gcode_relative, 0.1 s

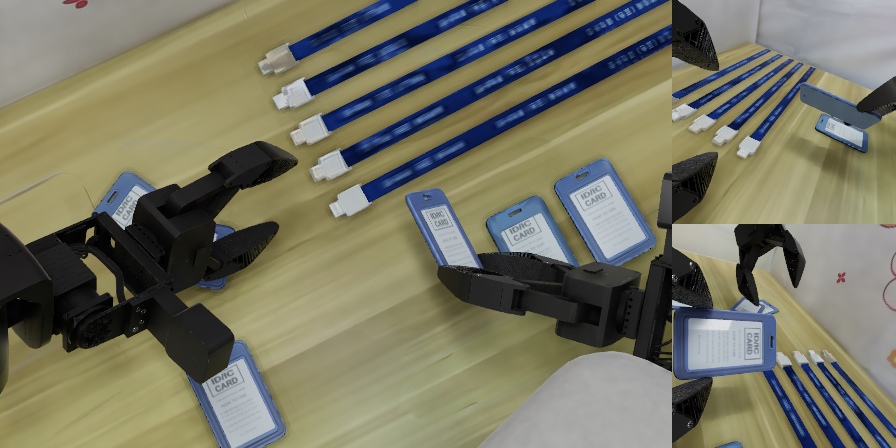R 276 -134 101, 65 58 -50, 0 -65 -76, 68. L 414 -15 107, 9 -83 -55, -41 48 -78, 81. Camera 192 41 1020, 18 -9 -98, -44 -90 0

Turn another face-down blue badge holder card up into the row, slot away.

T1 G91 G1 X-5.3 Y-1.3 Z-6.5 A-3.9 B0.1 C0.3 S56.1
T2 G91 G1 X4.4 Y9.2 Z-3.7 A3.4 B2.2 C1.2 S81.5
